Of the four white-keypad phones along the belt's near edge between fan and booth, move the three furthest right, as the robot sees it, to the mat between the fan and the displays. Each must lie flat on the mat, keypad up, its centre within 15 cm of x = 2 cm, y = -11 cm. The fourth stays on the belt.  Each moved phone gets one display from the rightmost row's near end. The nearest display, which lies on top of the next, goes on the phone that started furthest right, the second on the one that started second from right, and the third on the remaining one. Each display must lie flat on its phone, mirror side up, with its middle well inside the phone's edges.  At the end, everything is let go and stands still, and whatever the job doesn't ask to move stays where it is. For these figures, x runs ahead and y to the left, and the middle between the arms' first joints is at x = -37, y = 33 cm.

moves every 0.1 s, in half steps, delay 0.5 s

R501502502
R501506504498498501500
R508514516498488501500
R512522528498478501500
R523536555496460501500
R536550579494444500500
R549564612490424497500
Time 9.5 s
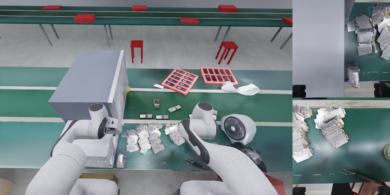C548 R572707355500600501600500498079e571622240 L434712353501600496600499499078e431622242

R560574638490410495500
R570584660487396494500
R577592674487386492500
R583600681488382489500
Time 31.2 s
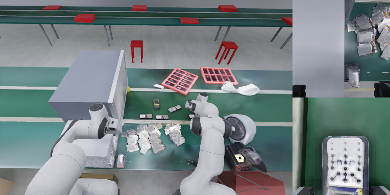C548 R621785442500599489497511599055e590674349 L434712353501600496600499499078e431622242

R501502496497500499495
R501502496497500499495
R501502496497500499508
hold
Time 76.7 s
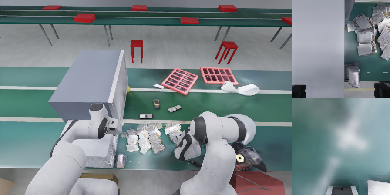C548 R572785359500600500457499590000e575632322 L434712353501600496600499499078e431622242

R547502501497492499500
R547496501497494499500e537498491
R542496500498492501500
R534500499498494501500
R520504497
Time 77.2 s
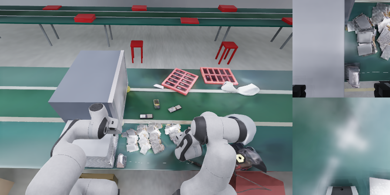C548 R573785359499600501456499590000e575633322 L434712353501600496600499499078e431622242

R506508498497494499500
R500500500500500500500
hold
R500498500
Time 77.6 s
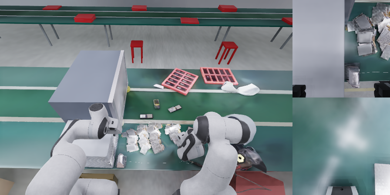C548 R576784360500600501456499590000e578633322 L434712353501600496600499499078e431622242

hold
hold
hold
hold
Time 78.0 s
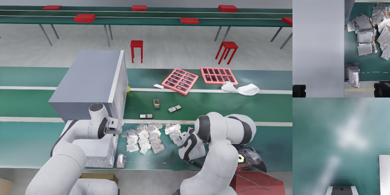C548 R579785360500600501457499590000e580633322 L434712353501600496600499499078e431622242

hold
hold
hold
R504498499
R504498499
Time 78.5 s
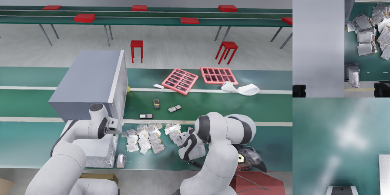C548 R579785360500600501457499591000e580633322 L434712353501600496600499499078e431622242

R504498499
hold
hold
hold
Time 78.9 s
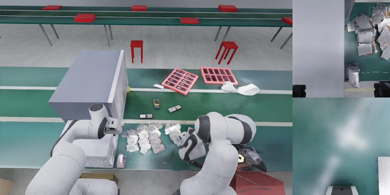C548 R578785360499600501457499590000e580633322 L434712353501600496600499499078e431622242

hold
R498490501
R500482500496500499500
R506468504
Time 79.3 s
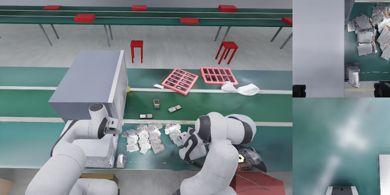C548 R579785360499600501457499590000e580633322 L434712353501600496600499499078e431622242

R511454509
R527448518499498498540
R540450524499494498540
R552462529499494496540
R555474532499494496534
R546488529497494499519
